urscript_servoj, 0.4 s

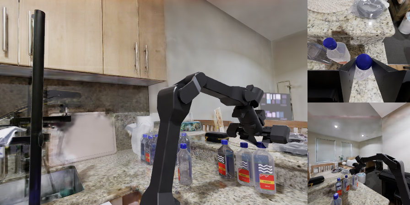R joints -5 104 91 -35 -4 -4, 496 -30 196, 67 1 -74, 1 -100 -1, 26. Camera -161 -269 344, 57 82 5, 82 -57 -4
servoj([-0.0857, 1.8164, 1.5882, -0.6043, -0.0703, -0.0668])
rq_move(177)

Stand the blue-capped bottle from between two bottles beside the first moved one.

servoj([-0.0777, 2.0304, 1.8091, -0.6111, -0.0602, -0.0723])
rq_move(198)
